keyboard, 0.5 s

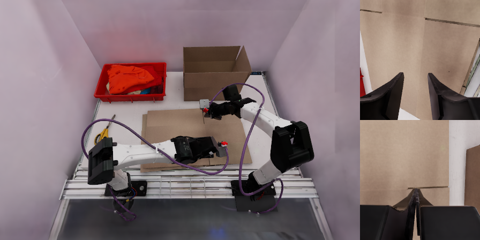R 120 741 463, -75 63 17, -4 -30 95, 0. L 59 729 290, 35 79 51, 13 50 -86, 39. Camera 855, -2 86 51, 100 2 0

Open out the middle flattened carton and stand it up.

R> a29 f14 s50 i2 q1 j1 L> a18 f10 s41 i10 e2 j4 x1
